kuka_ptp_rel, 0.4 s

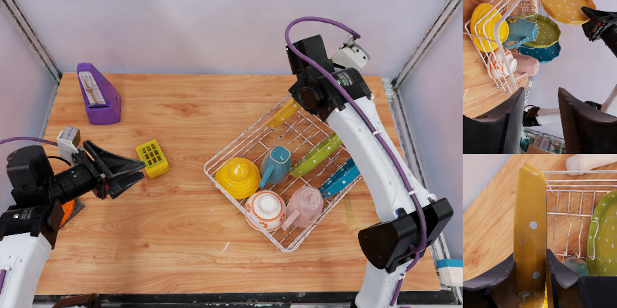R joints 23 114 123 -61 33 60, 477 -178 274, 69 -31 -66, -62 -72 -31, 24. L joints 10 60 43 -14 53 -62, 286 197 255, 64 -70 -30, 18 -25 95, 36. Camera -14 13 891, 47 -2 -88, 0 -100 2

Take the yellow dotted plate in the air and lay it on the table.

R: PTP_REL {A1 2.56, A2 -2.63, A3 4.35, A4 -2.76, A5 -6.64, A6 -3.78}
R: GRIP(0.0)
L: PTP_REL {A1 0.38, A2 2.05, A3 -0.93, A4 4.09, A5 2.95, A6 -4.37}
L: GRIP(35.5)
